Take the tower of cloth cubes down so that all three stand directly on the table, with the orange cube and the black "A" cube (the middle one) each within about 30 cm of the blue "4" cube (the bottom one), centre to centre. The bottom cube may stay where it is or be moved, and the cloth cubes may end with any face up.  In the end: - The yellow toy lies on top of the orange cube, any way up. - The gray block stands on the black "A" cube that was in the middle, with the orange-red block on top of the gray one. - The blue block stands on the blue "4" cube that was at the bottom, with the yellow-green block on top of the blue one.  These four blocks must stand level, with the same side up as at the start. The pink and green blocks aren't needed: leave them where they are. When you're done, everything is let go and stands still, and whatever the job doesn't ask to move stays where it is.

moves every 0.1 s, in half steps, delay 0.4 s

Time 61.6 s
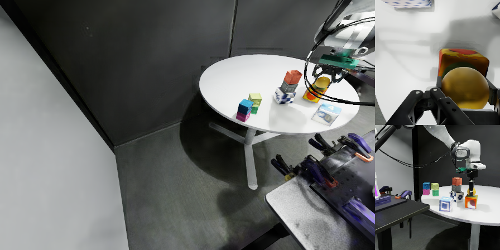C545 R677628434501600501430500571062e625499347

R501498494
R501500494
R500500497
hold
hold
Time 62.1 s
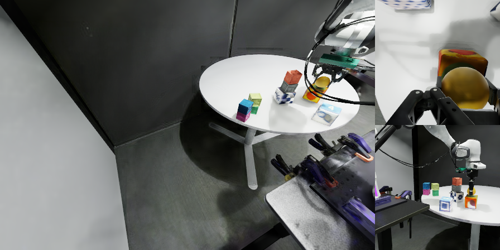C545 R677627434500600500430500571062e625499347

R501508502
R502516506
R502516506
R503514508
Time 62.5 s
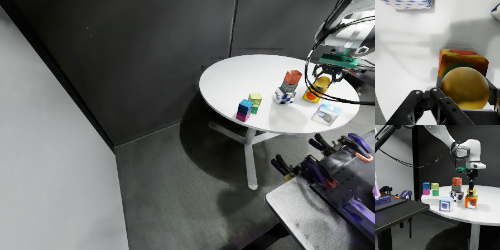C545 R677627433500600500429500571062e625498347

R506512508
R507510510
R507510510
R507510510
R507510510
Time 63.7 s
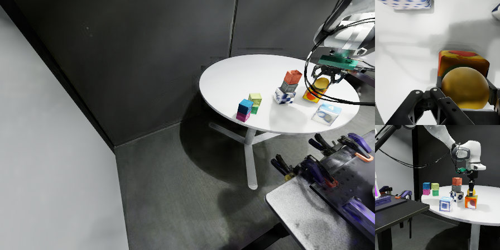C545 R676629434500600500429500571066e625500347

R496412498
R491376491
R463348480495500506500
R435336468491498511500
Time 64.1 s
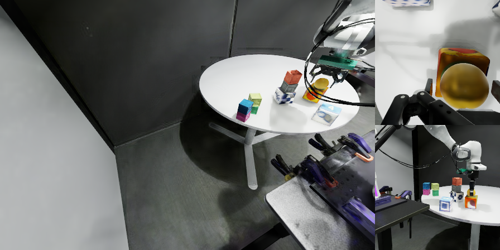C545 R678629435501600500430500571088e625500347

R393358451486498515500
R364386438484498516500
R340428425484498516500
R331458419483496514500
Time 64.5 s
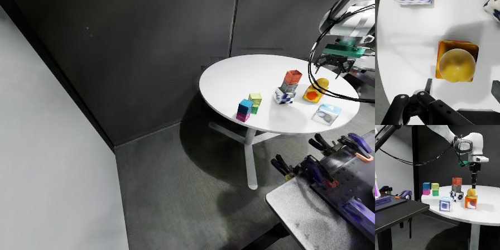C545 R678614437501600500430501571088e624494344

R328484414483496514500
R331496415483496514500
R333504415483498514500
R334510417484498516500
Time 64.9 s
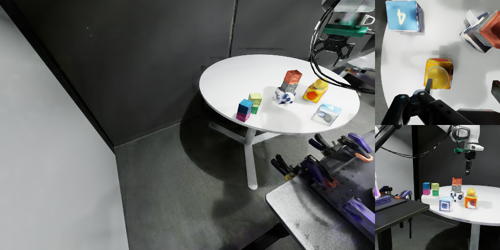C545 R660598434494600494429500570088e621484336

R334514420484498516500
R334518423484498519500
R333522425484498519500
R334524427484498519500
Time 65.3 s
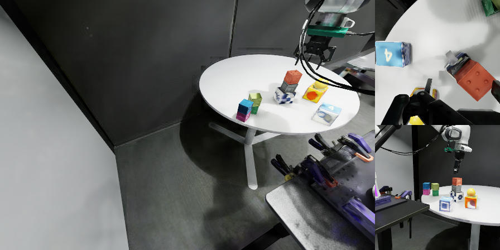C545 R635598426489598486427501569088e614480331

R335528429484500519500
R338532429486500518500
R343538433486500518500
R347544435484500516500
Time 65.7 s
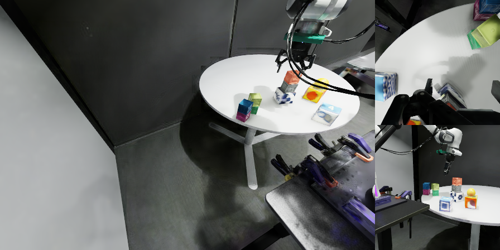C545 R611603418483596479426502567088e609480328

R365544442488500511500
R379540452490500507500
R405530467495502504500
R425524478
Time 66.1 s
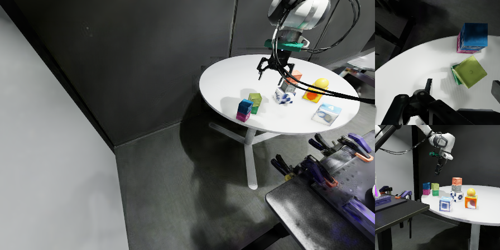C545 R587608410476593472425500566088e604481327

R453514489
R474508494
R489504498
R492502499
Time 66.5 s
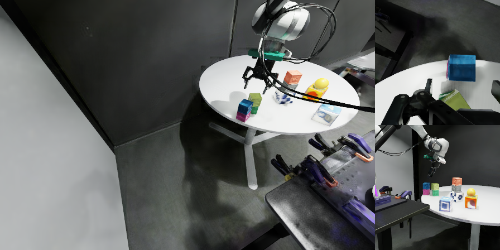C545 R569613403473591467424501565088e599484327

R493502497
R493502497
R495502496
R496504495
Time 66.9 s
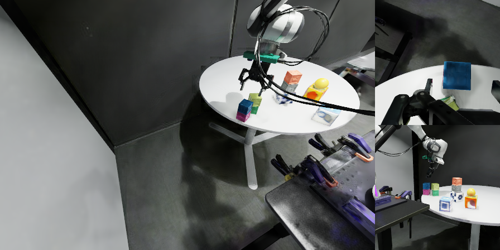C545 R566614402474591467424501565088e598485326

R498504494
R500502493
R501500494
R502498496
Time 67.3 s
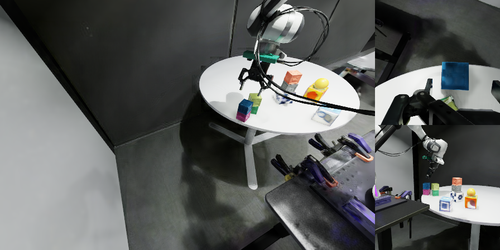C545 R565614403472591468425500566088e598485326

R503498498
R502496499
R502496499
R500496500
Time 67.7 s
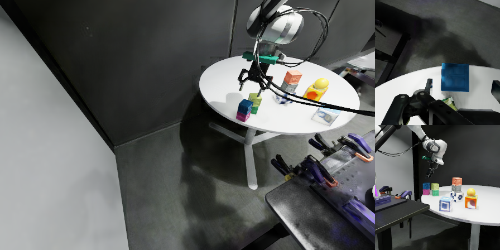C545 R565615402472591468425500566088e597485326

R499496498
R499496498
hold
hold
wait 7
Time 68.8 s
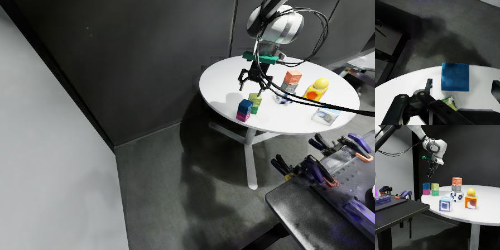C545 R565615402472591468425500566088e597485326

R494518495501500502500
R484536492501502502500
R485560493
R488582497503502500500
R494590502
R499592506
R502578503
R502564503500498500500
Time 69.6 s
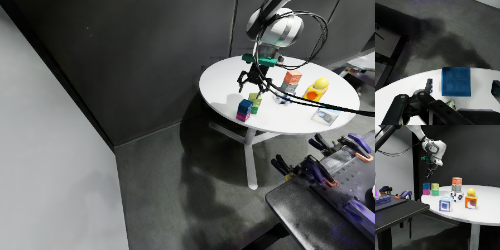C545 R563618400471590469426500568088e596485326

R500542507
R498526511
R496518515
R494514516
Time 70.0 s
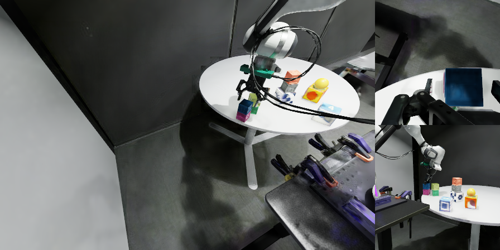C545 R564628398472591469427501569088e594490328

R496514515
R498512511
R499510508500498500460
R498504504500498500460
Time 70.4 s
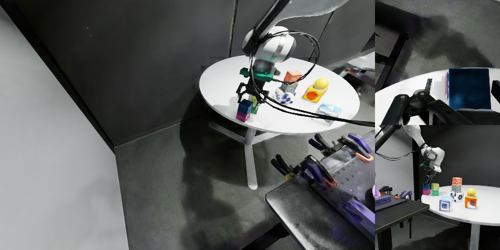C545 R564631398472591469427501568088e593491329

R498500501500500500460
R499496498500500500460
R500496497498500501460
R500494497498500501460
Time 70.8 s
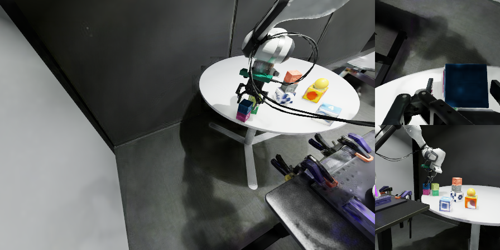C545 R564633400471591469427500568080e593493331

R501472494498500501460
R501450494500500500460
R501406494499500498460
R504368492
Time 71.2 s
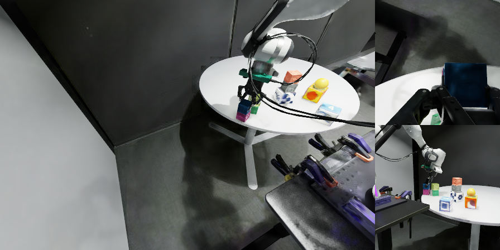C545 R563633400471591469426500568049e593493331

R533346481496488498490
R561342471495478496490
R607380460495460496490
R641422453496444495490
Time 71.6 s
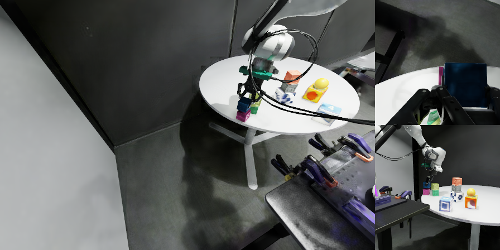C545 R562628402470591470426498567049e595491330

R663464449495432496490
R670490449495426496490
R668502453496424498490
R665506455496422498490
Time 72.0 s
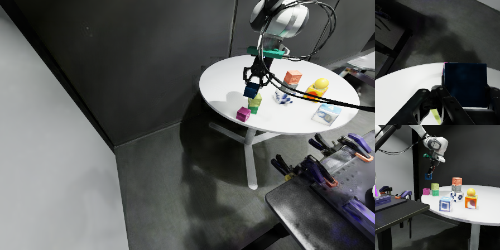C545 R570609403475591467418498557049e600482325

R663508457496422498490
R660508459496422498490
R661512463497422500490
R660516466500422500490
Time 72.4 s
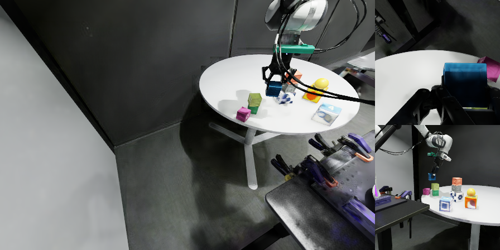C545 R595608399490591460403499524049e605479326

R659520467500422500490
R658522466502422499490
R656522467500422500490
R653522466501422502490
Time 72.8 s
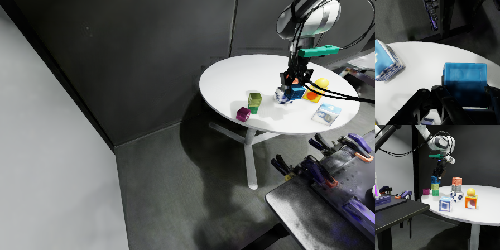C545 R619612396506590458401500484049e608479327

R637518468501438502490
R625516469501456502490
R596510473501474502490
R576506480501484502490
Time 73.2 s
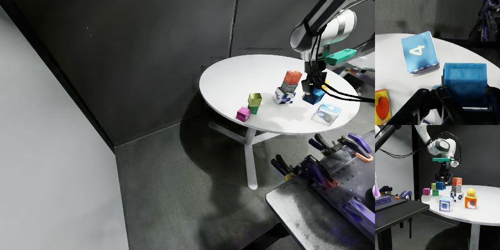C545 R643618393523590463415500448049e612479329

R545498487501490502490
R524494492502494499490
R511492495
R505492494
